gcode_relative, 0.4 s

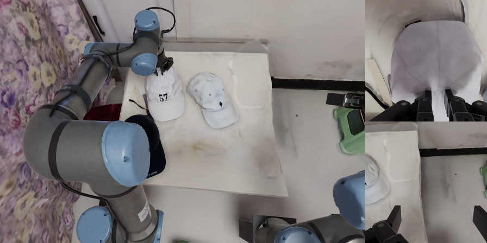R 375 -366 432, 49 0 -87, -2 -100 -1, 87. L 612 193 121, 1 1 -100, 29 -96 -1, 17. Camera 79 1 990, 35 8 -94, 9 -99 -5

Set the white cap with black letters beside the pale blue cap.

T1 G91 G1 X0.0 Y0.0 Z0.0 A0.0 B0.0 C0.0 S87.6
T2 G91 G1 X-1.1 Y-1.1 Z11.5 A0.0 B0.0 C0.0 S68.4
